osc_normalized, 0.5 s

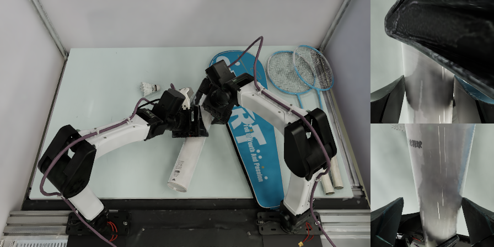R 344 -39 120, 35 31 -88, -34 -84 -42, 85. L 278 -17 104, 37 -61 -70, -26 -79 55, 63. Camera -183 3 947, 51 2 -86, 0 -100 -2

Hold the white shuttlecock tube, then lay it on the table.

[-0.155, -0.109, 0.174, -0.004, 0.003, 0.004, -0.96, -0.003, 0.000, -0.001, -0.004, -0.003, -0.006, -0.11]
